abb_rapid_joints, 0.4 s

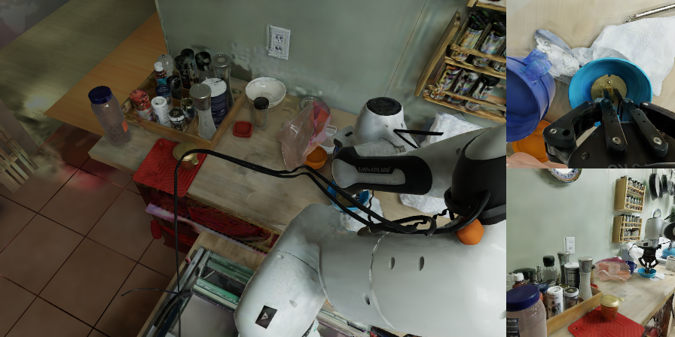R joints -98 37 80 -153 -67 140 -65, 385 -41 43, 0 0 -100, -97 -25 0, 10. Camera -193 -16 878, 53 25 -81, 43 -90 0
MoveAbsJ [-97.7,37.3,80.3,-152.9,-66.9,139.6,-65.4], vmax, fine, tool0;
g_MoveTo 10.2;

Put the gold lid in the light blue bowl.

g_MoveTo 32.0;
